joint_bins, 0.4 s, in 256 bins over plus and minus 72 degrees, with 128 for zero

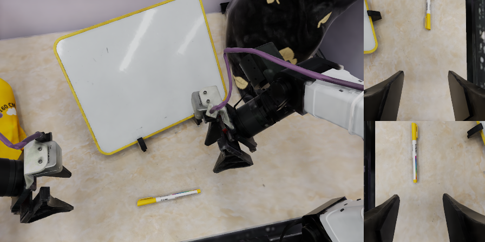R joints 17 70 48 -48 -48 -64, 193 -134 131, -3 78 -62, 100 0 -4, 60. L joints -14 58 42 -50 51 65, 169 145 145, 4 -82 -57, -100 -2 -5, 60. Camera -113 -7 717, 56 -12 -82, -20 -98 0

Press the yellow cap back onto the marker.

128 127 127 129 128 128 175 128 128 128 128 128 128 176
